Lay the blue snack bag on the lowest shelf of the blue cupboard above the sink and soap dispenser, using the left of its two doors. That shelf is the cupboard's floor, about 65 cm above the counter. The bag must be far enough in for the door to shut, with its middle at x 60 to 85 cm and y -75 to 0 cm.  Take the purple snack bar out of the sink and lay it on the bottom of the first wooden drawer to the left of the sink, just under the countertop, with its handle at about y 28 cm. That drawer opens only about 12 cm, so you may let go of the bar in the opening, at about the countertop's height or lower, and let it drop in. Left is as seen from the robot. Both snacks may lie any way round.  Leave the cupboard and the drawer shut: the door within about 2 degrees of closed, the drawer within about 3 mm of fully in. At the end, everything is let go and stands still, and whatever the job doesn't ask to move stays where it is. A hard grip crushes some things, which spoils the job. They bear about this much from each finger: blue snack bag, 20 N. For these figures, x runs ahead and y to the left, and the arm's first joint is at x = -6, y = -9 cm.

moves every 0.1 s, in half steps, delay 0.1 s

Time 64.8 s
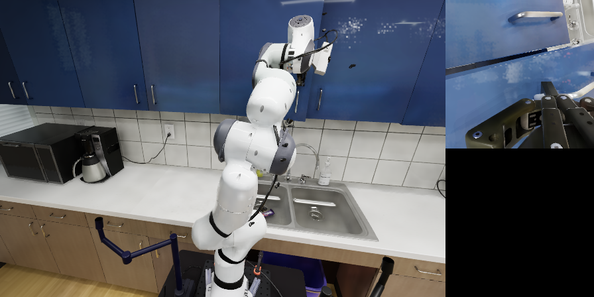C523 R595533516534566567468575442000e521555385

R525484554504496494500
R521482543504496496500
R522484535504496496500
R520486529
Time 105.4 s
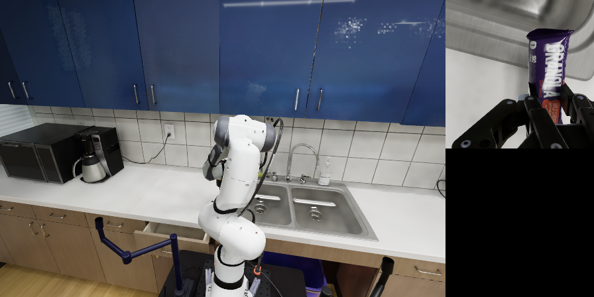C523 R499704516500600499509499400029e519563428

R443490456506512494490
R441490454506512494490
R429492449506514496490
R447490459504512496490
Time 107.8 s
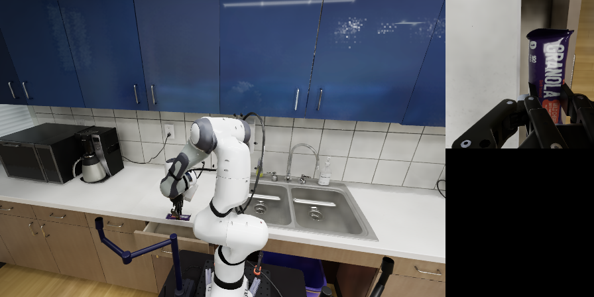C523 R439708488501600499484500401029e499563429

R460556495500506504490
R472550502
R478546507
R478542505
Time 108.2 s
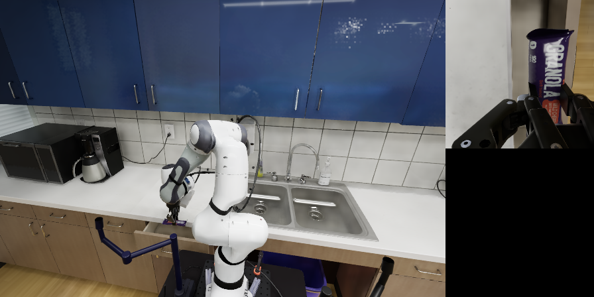C523 R434716487501600498482498402029e497568437

R480536503
R482528501
R484522501
R486520501
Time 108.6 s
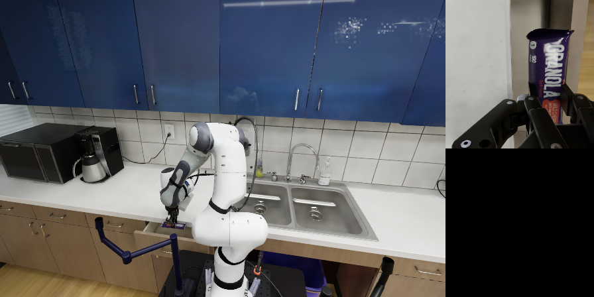C523 R432721487501600498482498402029e496571442

R486518501
R486520501
R488514499
R490508499
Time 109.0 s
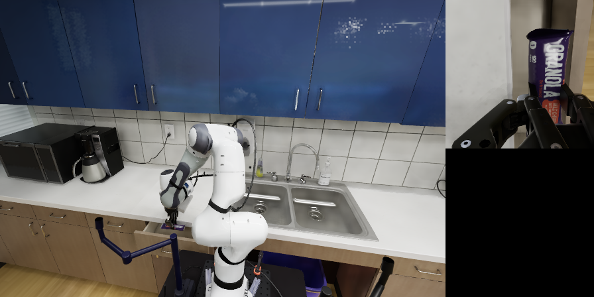C523 R431724487501600498482498402029e495573444

R492504499
R494500500
R494500498
R494500498
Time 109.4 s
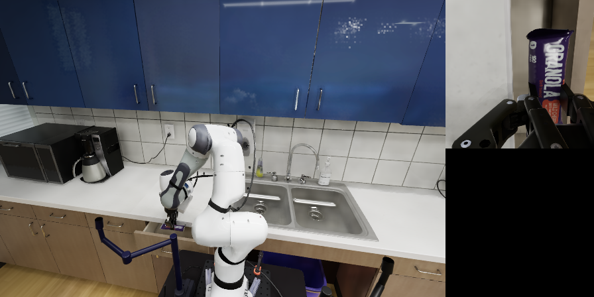C523 R430725488501600498481498402029e494574445

R496500496
R498500494
R502500494
R502500494
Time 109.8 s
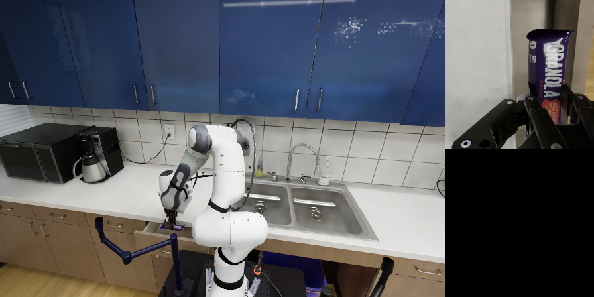C523 R429725488500600499481499402029e494574445

R504500496
R504498498
R504498500
R502496502
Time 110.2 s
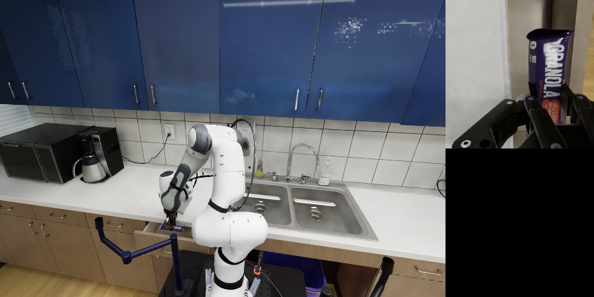C523 R430725487500600499481499402029e494574445

R502496502
R502496502
R502496502
R502496502
R502496502
R502496502
R502496502
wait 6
R502500496500500500520
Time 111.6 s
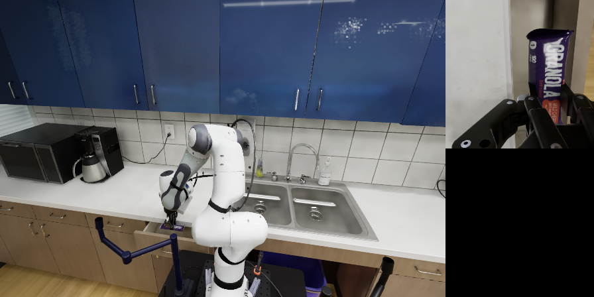C523 R430725488500600500481500402029e494574445

R500500496500500500520
R500500498500500500520
R500500500500500500513
hold
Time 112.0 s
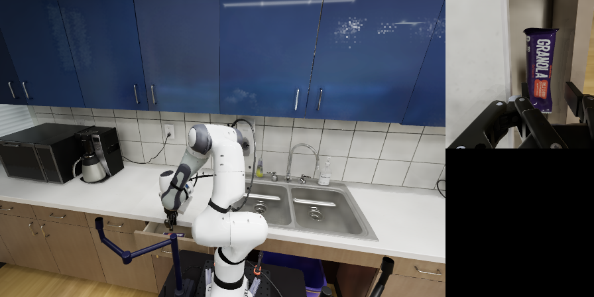C523 R430725487500600500481500402045e494574445

hold
hold
hold
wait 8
R487496483508500497460
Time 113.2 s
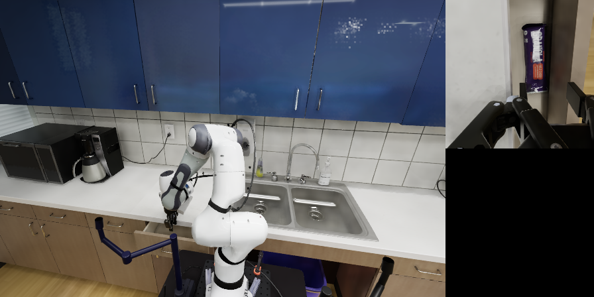C523 R430725487500600500481500402049e494574444

R474490466517502491460
R457486449531506486460
R446480436541508481464
R446480442548510477474
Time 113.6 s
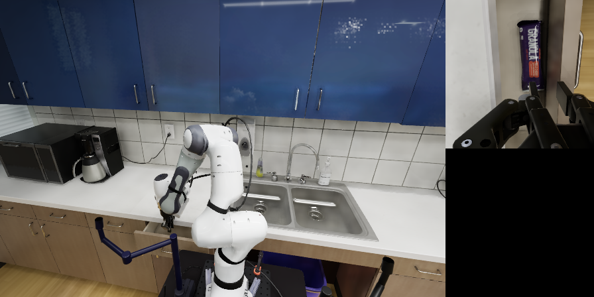C523 R427725484503600505481505402027e490573443

R451484453550510477483
R462492472552512475492
R465500486552512475500
R462508494552512477500
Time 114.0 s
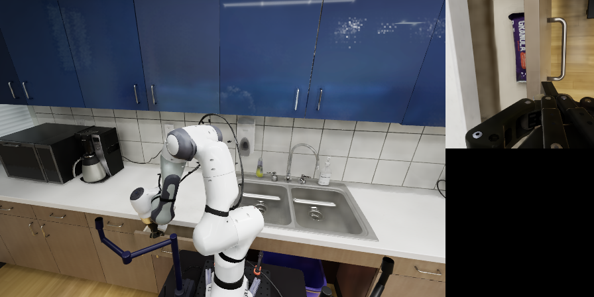C523 R418724472516594530479533408001e475571431

R458516493552512477500
R454532495552512477500
R454548495550512477500
R456570501550510477500
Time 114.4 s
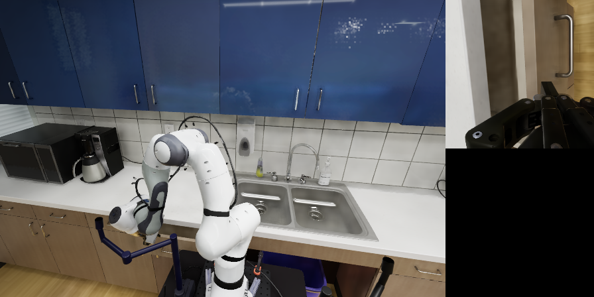C523 R414722469529581552480558421001e464574425

R457586507550510477500
R463604514550510477500
R465616520550512475500
R467624522550512475500
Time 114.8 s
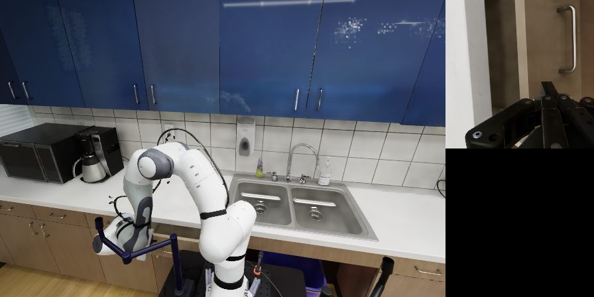C523 R410729467539562568485577438001e448587423

R467628522550510475500
R474606526537508482500
R484582531525506488500
R494552538514504493500
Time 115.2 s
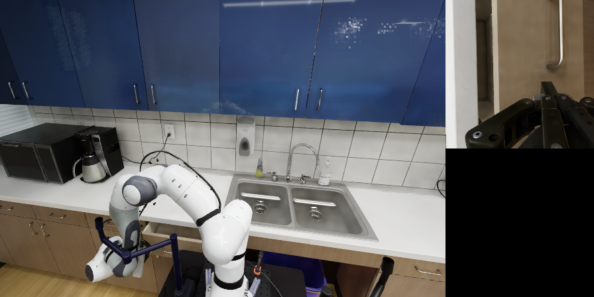C523 R407743469548543577491589455001e434608420

R499528546508502497500
R501514544506502498500
R505512540
R508516537
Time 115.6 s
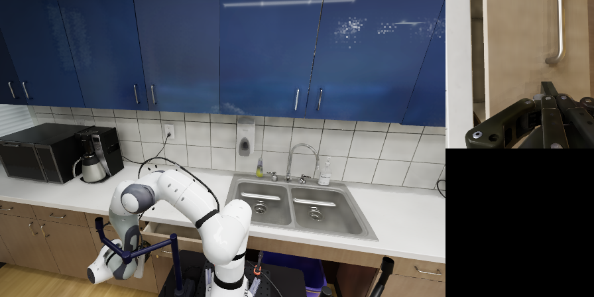C523 R406746474549539578491591460001e432615420

R510520535
R510522539502498494500
R511522547504498494500
R514522563506498492500
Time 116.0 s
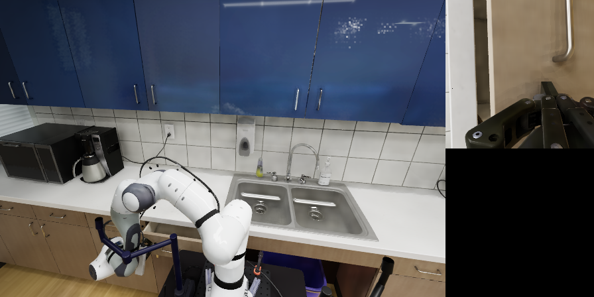C523 R406745477550539578490591461001e433615421

R517522575508498493500
R518522589508498493500
R520522597510498493500
R522520600510498493500
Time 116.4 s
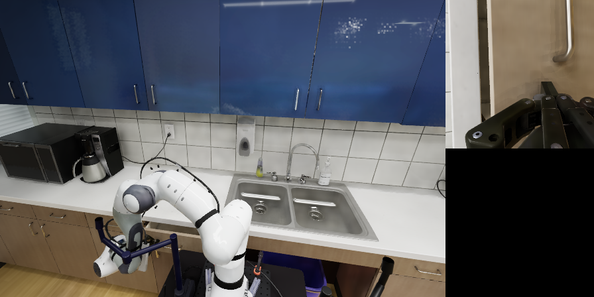C523 R408745485550535579491593464001e433617423

R520520597510498493500
R515520573506498492500
R514522565506498492500
R512522557504498492500
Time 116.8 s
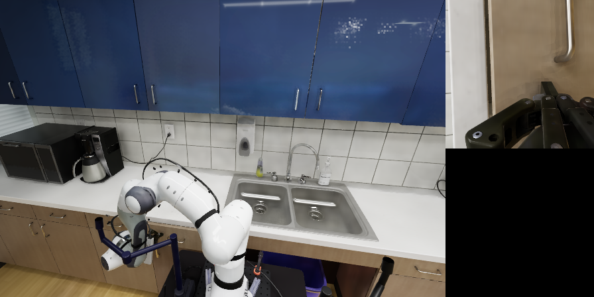C523 R410745497550531581491595469001e433620426

R509524547504498492500
R509524545504498492500
R509524545504498492500
R508524539502498492500
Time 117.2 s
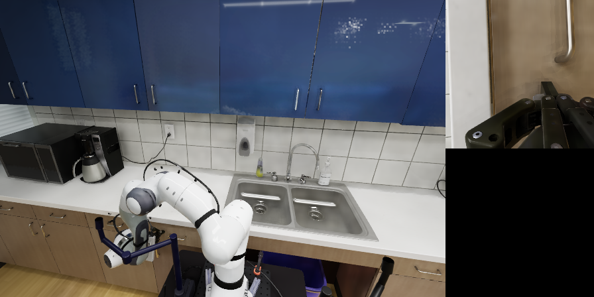C523 R411745501550529581492596472001e433621427

R508522537502498492500
R508522537501498492500
R508522535500498494500
R506522534502498494500
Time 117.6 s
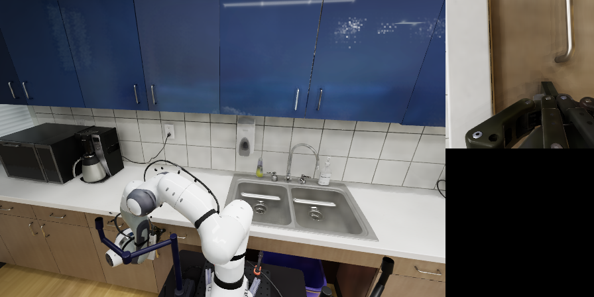C523 R412745504551527582492596473001e434623427

R506522532502496494500
R506522530502496492500
R506522530500496494500
R506522528500498494500
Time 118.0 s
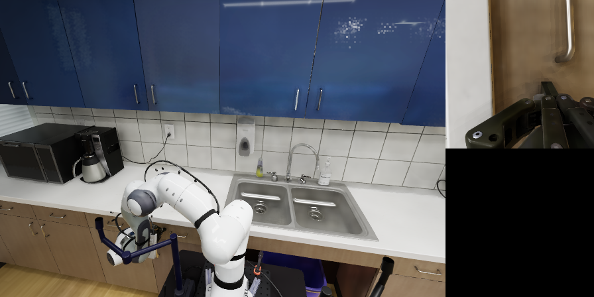C523 R412745506551526582492596474001e434623428

R504522526500498494500
R504522524500498494500
R505522522500498494500
R505522520500496494500
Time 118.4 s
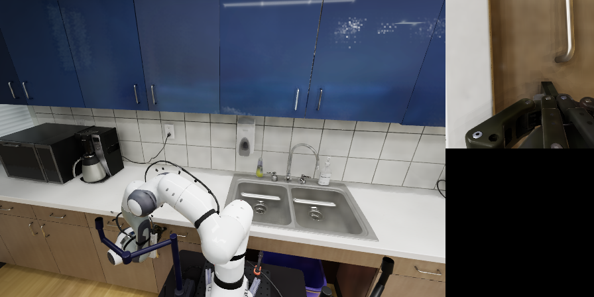C523 R412745507551526582492596475001e434624428

R505522518498496494500
R505522518500498494500
R505520518500498494500
R505520518
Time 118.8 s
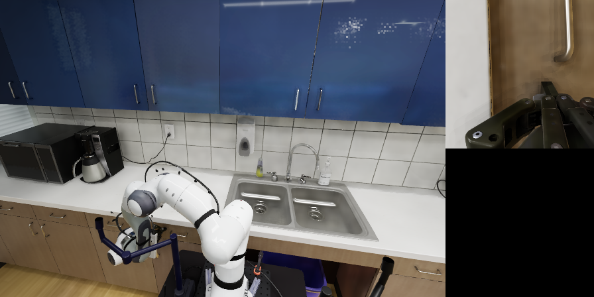C523 R412745508551526582493596474001e434624428

R505518518
R507516518
R507516518
R507514516
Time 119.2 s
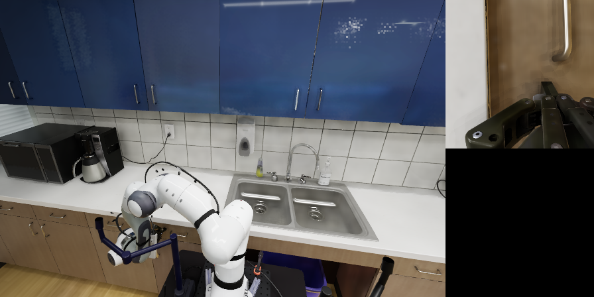C523 R412746508551526582493596474001e434625428

R507510516
R507506516
R509502517
R509500517
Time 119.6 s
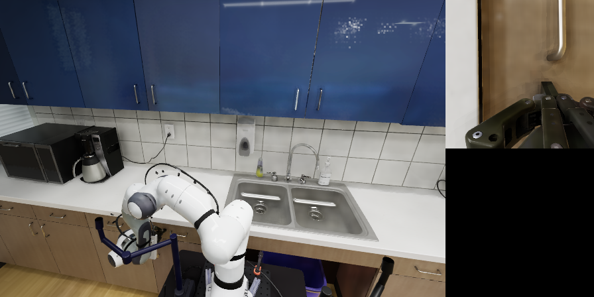C523 R412748508550525583495596474001e433627428

R509498517
R509498517
R506494494500500498540
R502488472500500500540
R500480444502500500540
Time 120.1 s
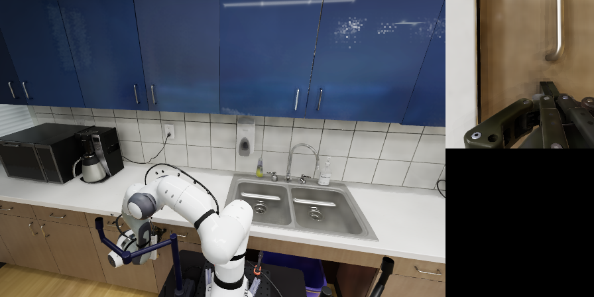C523 R412748507550525583495596474003e433627428

R495468420502502500540
R492462397502502500540
R492440371498502502540
R493418357494504504540
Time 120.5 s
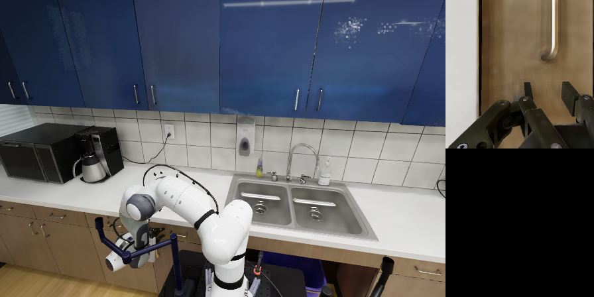C523 R411748504550524583497597474038e432627426

R498386366490504505540
R506398398492504505532
R516382413488504505523
R523370419484504505514
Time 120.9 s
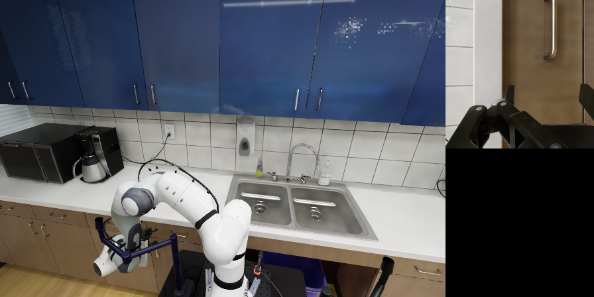C523 R406738489550527583496596471078e432616421

R525356417480502505506
R525384427482502503500
R528416442486502503500
R531454452490500501500
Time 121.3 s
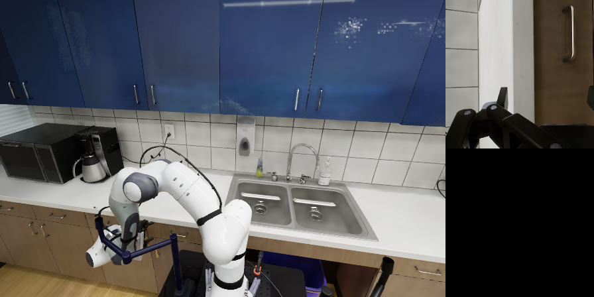C523 R405722483550532580494594466087e437602419

R531482458492500501500
R527494460494500502500
R518494461494502502500
R514490467
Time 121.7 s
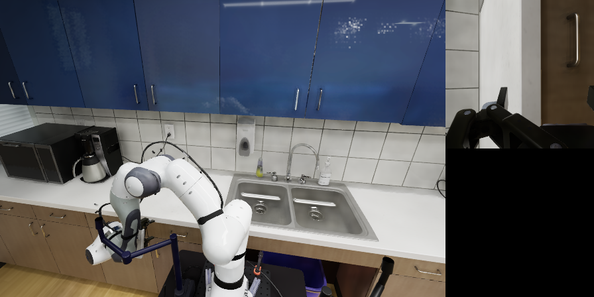C523 R407720481550534580494593464087e439597418

R509488477
R509490489
R506496496
R504502500
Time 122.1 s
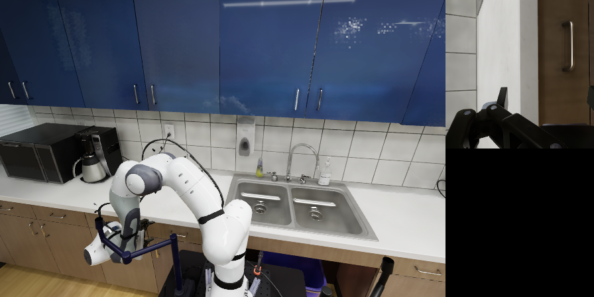C523 R408718477550535579493593463087e440594417

R502506502
R500506502
R498506504
R496504502
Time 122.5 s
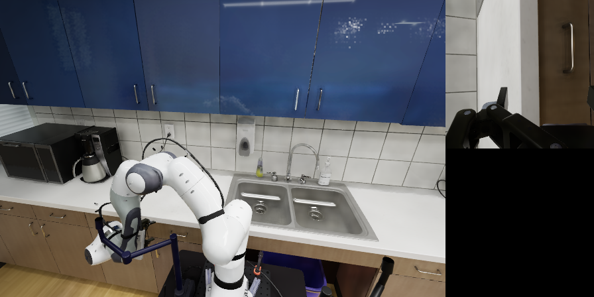C523 R409718477550536579493593463087e441593417

R496504502
R496504502
R496504502
R496504502
R496504502
R496504502
R496504502
R496504502
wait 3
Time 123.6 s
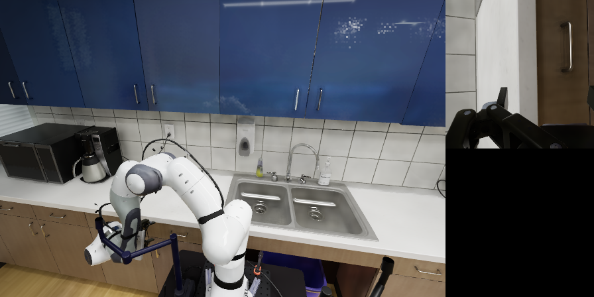C523 R409719477550536579493592463087e440594418

R500496502
R502496500
R502496500
R502496500
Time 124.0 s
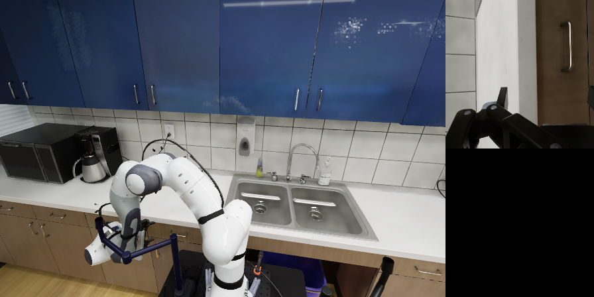C523 R409719477550536579492592463087e440594418

R502496500
R502496500
R500496500
R500496500
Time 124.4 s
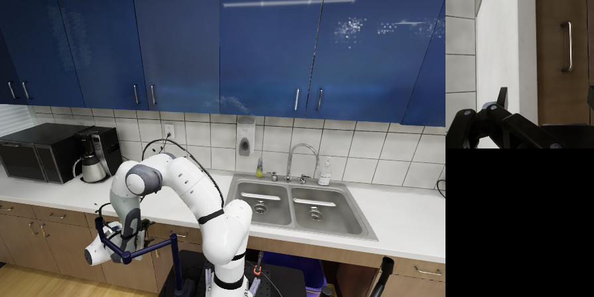C523 R409719478550536579492593463087e440594418

R500496500
R502496500
hold
hold
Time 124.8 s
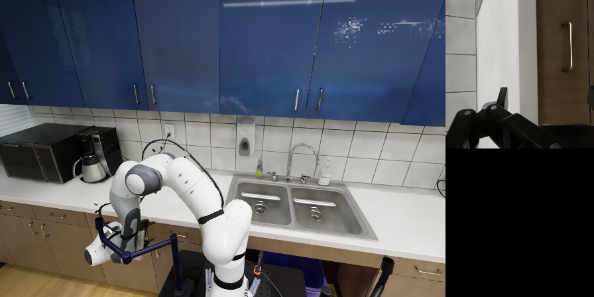C523 R409719477550535579493593463087e440594418

done
